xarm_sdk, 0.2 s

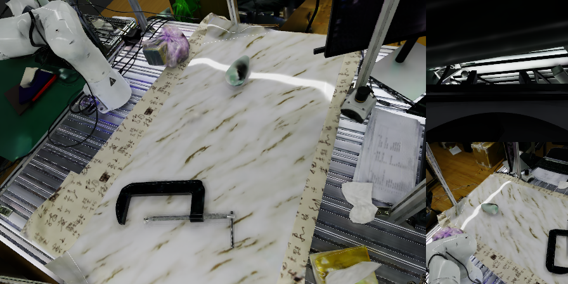R 257 482 36, 37 -6 -93, 14 99 -1, 56. Camera -424 -864 772, 40 39 -83, 44 -88 -20
arm.set_servo_cartesian([256.7, 482.1, 36.1, -179.7, 22.0, 172.0])
arm.set_gripper_position(580)

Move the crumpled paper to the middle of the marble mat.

arm.set_servo_cartesian([258.4, 483.0, 21.6, -179.7, 22.1, 172.1])
arm.set_gripper_position(578)
